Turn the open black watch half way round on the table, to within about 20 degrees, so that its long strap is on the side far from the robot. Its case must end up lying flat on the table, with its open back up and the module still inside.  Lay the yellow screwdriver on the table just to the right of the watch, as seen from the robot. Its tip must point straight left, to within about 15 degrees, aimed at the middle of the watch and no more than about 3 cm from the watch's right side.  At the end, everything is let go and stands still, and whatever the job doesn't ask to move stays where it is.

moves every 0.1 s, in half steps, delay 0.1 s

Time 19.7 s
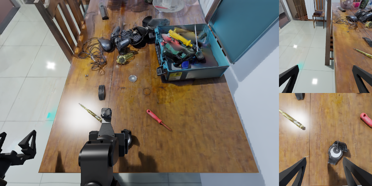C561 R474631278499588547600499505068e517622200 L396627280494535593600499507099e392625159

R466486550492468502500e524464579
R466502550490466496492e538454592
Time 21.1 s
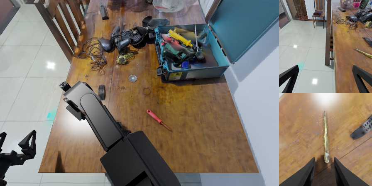C561 R447639304484598512562501579035e512592243 L396627280494535593600499507099e392625159

R508526510500496492500
R514528509496498492500
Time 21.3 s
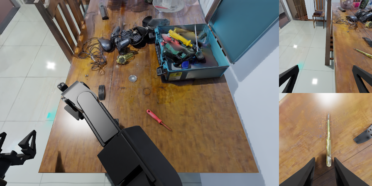C561 R445640304484598511560501580035e511589245 L396627280494535593600499507099e392625159

R510524504496498494500
R502516506
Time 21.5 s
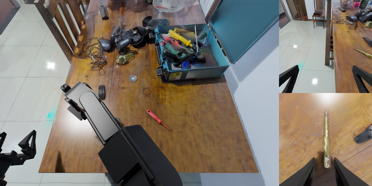C561 R447643305486599510560500580035e511588246 L396627280494535593600499507099e392625159

R496514504500496498500
R496516504498496496500e487478515
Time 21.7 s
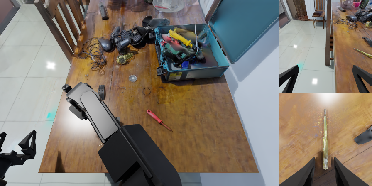C561 R447645305486599510559501581035e510587246 L396627280494535593600499507099e392625159

R500514506e489476516
R506506506500498494500
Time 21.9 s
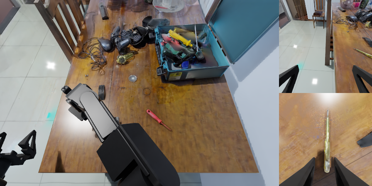C561 R446646305486599509558501582035e509586247 L396627280494535593600499507099e392625159

R506502504
R504502502
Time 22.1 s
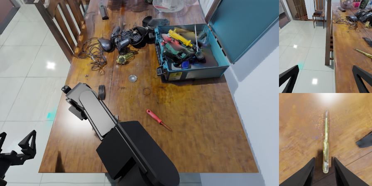C561 R446646306487599509558500582035e509585248 L396627280494535593600499507099e392625159

R504502502
hold
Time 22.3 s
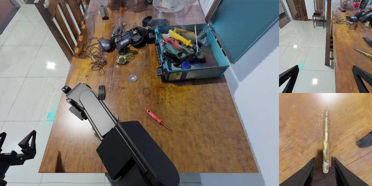C561 R446647306487599509558500582035e509585248 L396627280494535593600499507099e392625159

hold
hold
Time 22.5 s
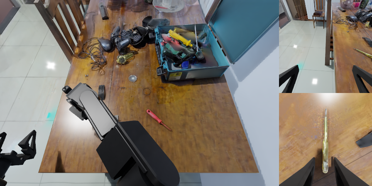C561 R447647306488599509558500582035e509585248 L396627280494535593600499507099e392625159

hold
hold
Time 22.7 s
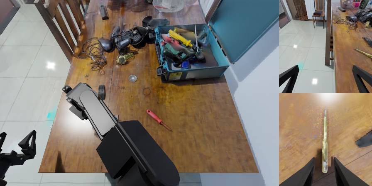C561 R447647306488599509558500582035e509585248 L396627280494535593600499507099e392625159

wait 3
R500512502
R500520502
R502522500
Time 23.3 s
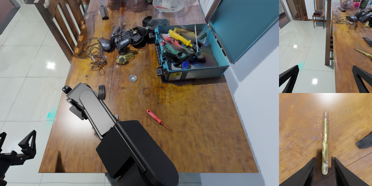C561 R446648306487599509557500582035e508584248 L396627280494535593600499507099e392625159

R504520500498502498500
R504518500
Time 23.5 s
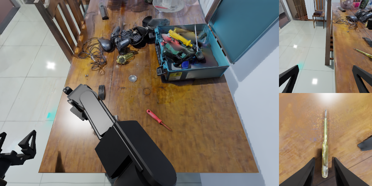C561 R446650306487599509558500582035e507584248 L396627280494535593600499507099e392625159

R502516502
R502510502
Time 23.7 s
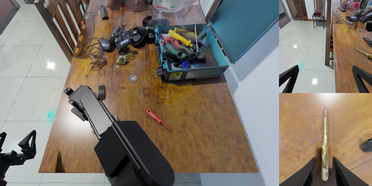C561 R446651306487599508558500582035e506584248 L396627280494535593600499507099e392625159

R504510500
R504512500
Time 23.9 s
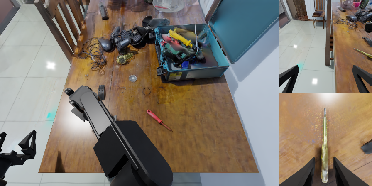C561 R446652306488599508558500581035e505584248 L396627280494535593600499507099e392625159

R502510500
R502506500
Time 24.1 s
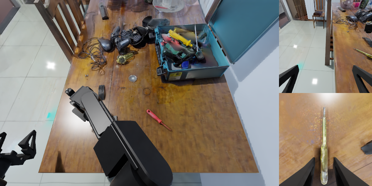C561 R446653306488599508558500581035e505584248 L396627280494535593600499507099e392625159

hold
hold
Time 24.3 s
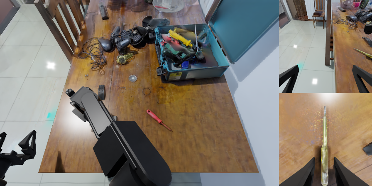C561 R446654306488599508558501581035e505584248 L396627280494535593600499507099e392625159

hold
R502500500502502500464
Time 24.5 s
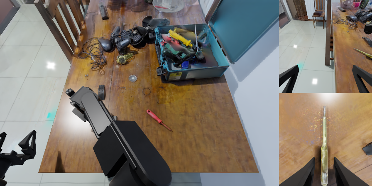C561 R446654306488599508558500581035e505584248 L396627280494535593600499507099e392625159

R500500500500502500464
R500500498500500500478
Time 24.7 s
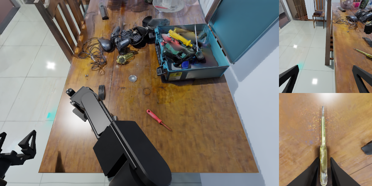C561 R447654307488599509559500581017e505584248 L396627280494535593600499507099e392625159

R500500498500500502489
R498500498500500502489
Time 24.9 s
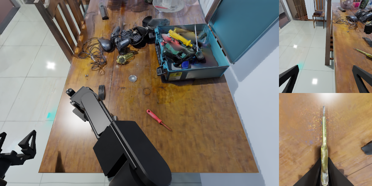C561 R447654307488599509558500581011e505584248 L396627280494535593600499507099e392625159

R498498500500500500489
R506488498
R516476499
R538472500502496502490
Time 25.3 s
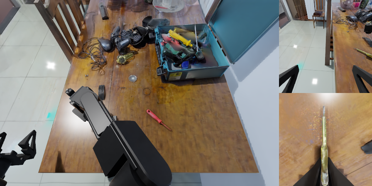C561 R447653306489599509558499581011e506584248 L396627280494535593600499507099e392625158

R558478495502496504490
R575486490500494502490
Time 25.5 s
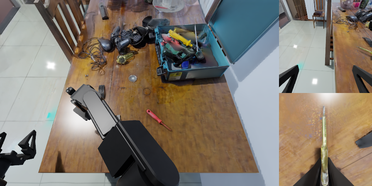C561 R451650307489599509557499582011e511585248 L395627280494535593600499507099e392625158

R573488486500490502490
R563486487502490502490
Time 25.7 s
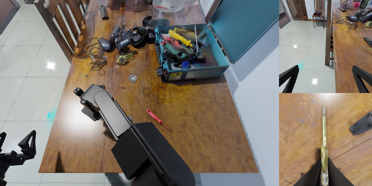C561 R459649305489599508554499584011e518586247 L395627279494535593600499507099e392625158

R561486485502490504490
R567492481500490504490
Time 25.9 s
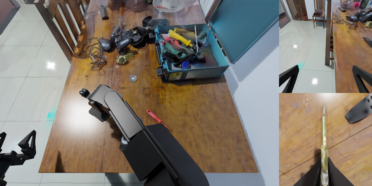C561 R465648304488599508551499586011e525586245 L395627279494535593600499507099e392625158

R569496481500490502490e569488485
R573496482500488500490e571482487
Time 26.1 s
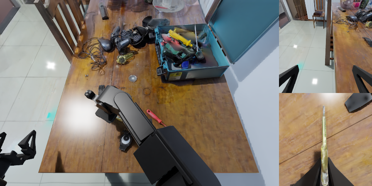C561 R471647302486599507548500587011e531586243 L395627279494535593600499507099e392625158

R575496480502484496490
R565488483502486500490
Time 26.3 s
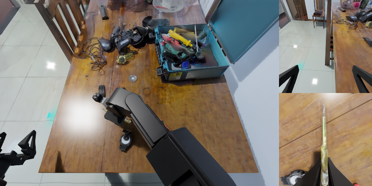C561 R479648300487599506544500590011e538585242 L395627279494535593600499507099e392625158

R565492479502486500490
R567498475500484500490
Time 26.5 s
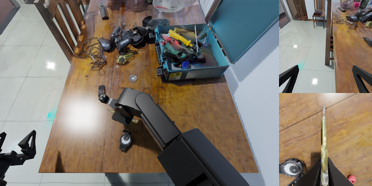C561 R485646299487599507540499592011e544583240 L395627279494535593600499507099e392625158

R567504471498484500490
R570504469498484500490
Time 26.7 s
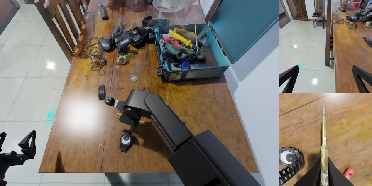C561 R492646297486599506534499594011e549582238 L395627279494535593600499507099e392625158

R568502467500484500490
R568502467500484500490e553474477
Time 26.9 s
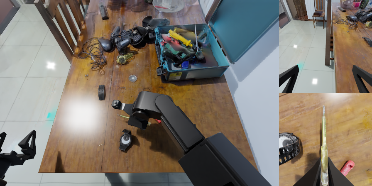C561 R498646295485599505529499596011e554580236 L395627279494535593600499507099e392625158

R568504465500480498490e551474476
R572504463498478496490
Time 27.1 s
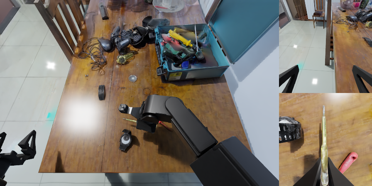C561 R505647291484599504523500597011e559578234 L395627279494535593600499507099e392625158

R564500469500480498490
R558504463500478498490
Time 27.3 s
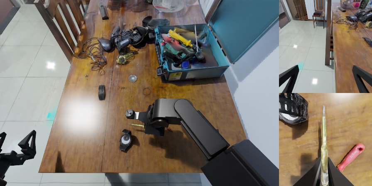C561 R511647288485599502515500599011e563576232 L395627279494535593600499507099e392625158

R544508460500478498490
R534512460500480498490
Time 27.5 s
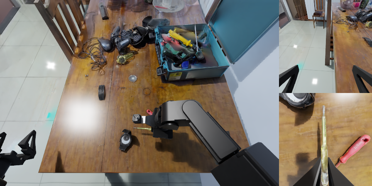C561 R517647286485599502508499600011e567574230 L395627279494535593600499507099e392625158

R520510469498486500490
R503512478498490500490
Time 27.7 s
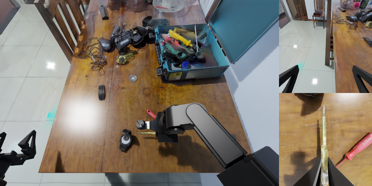C561 R519648282485599501501499600011e569574228 L395627279494535593600499507099e392625158

R491516484500492500490
R485518481498492500490
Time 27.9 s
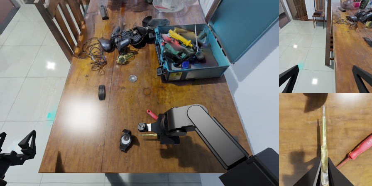C561 R520649282485599501499499600011e569574227 L395627279494535593600499507099e392625158

R485518479498492500490
R485512487
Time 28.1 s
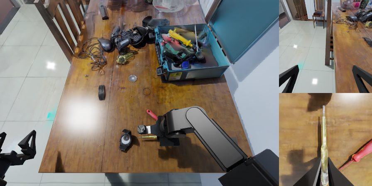C561 R520650280486599500497499600011e569574227 L395627279494535593600499507099e392625158

R483512489
R484516491
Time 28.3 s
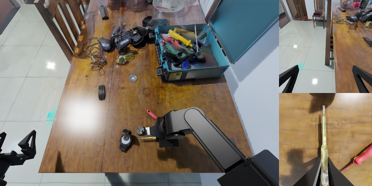C561 R519651280485599500496499600011e569575227 L395627279494535593600499507099e392625158

R484518491
R488518491
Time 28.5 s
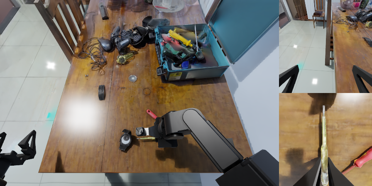C561 R518652280485599501496499600011e568575227 L395627279494535593600499507099e392625158

R494514494
R496510494
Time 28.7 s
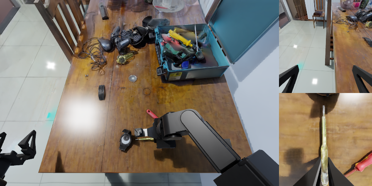C561 R517653279485599501495499600011e568576227 L395627279494535593600499507099e392625158

R498508494
R498508494
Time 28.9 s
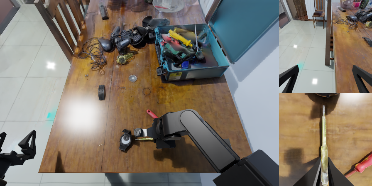C561 R517653279485599501495499600011e568576227 L395627279494535593600499507099e392625158

R498508494
R498508494
R500506496
hold
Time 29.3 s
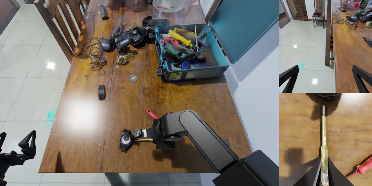C561 R516653279485599500495499600011e568576227 L395627279494535593600499507099e392625158

hold
hold
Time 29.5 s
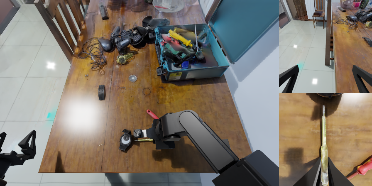C561 R517654279485599500495499600011e567577227 L395627279494535593600499507099e392625158

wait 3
R500500500500500500515
R500500500500500500515
R498500500500500500513
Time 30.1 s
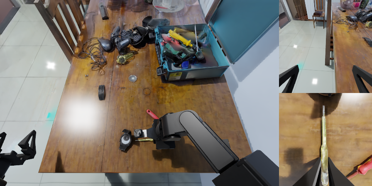C561 R517654279485599500495499600017e567577227 L395627279494535593600499507099e392625158

hold
hold
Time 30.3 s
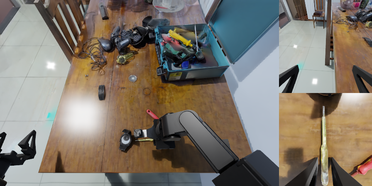C561 R517654279485599500495499600024e567577227 L395627279494535593600499507099e392625158

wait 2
R502480500
R502462500
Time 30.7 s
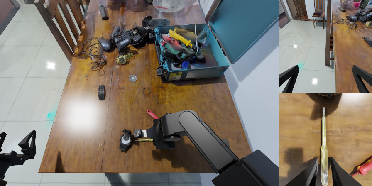C561 R516654278485599499495500600024e567577227 L395627279494535593600499507099e392625158

R504434502502498508500
R510410508503498512500
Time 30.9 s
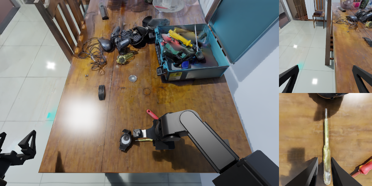C561 R516652277484599497495502600024e568576227 L395627279494535593600499507099e392625158

R519390517507500516500
R517382517507498522500
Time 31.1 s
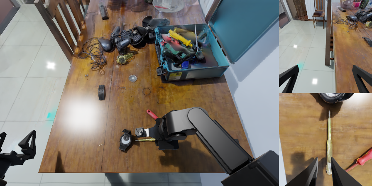C561 R517644276479598496495503600024e571572226 L395627279494535593600499507099e392625158

R513422513507498514500
R509462512508500502500
